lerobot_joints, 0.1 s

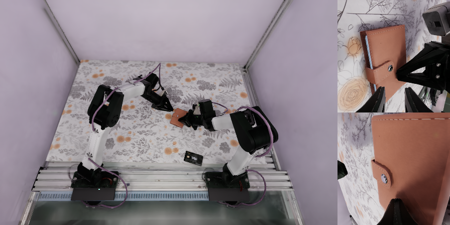R joints 20 102 35 16 -35 56, 310 -96 26, 31 71 -63, -26 -57 -78, 0. L joints -28 133 97 -40 54 -9, 357 -38 59, -25 -78 -57, -31 -50 81, 21. Camera -110 4 850, 49 -4 -87, 0 -100 4
{"right_j1.pos": 19.7, "right_j2.pos": 101.7, "right_j3.pos": 35.2, "right_j4.pos": 16.4, "right_j5.pos": -35.3, "right_j6.pos": 55.9, "right_grip.pos": 0, "left_j1.pos": -28.3, "left_j2.pos": 133.0, "left_j3.pos": 97.2, "left_j4.pos": -40.3, "left_j5.pos": 53.6, "left_j6.pos": -8.7, "left_grip.pos": 22}

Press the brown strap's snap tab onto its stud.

{"right_j1.pos": 19.6, "right_j2.pos": 96.6, "right_j3.pos": 37.5, "right_j4.pos": 8.8, "right_j5.pos": -35.4, "right_j6.pos": 55.7, "right_grip.pos": 0, "left_j1.pos": -23.8, "left_j2.pos": 130.2, "left_j3.pos": 100.2, "left_j4.pos": -54.0, "left_j5.pos": 54.6, "left_j6.pos": 0.9, "left_grip.pos": 25}
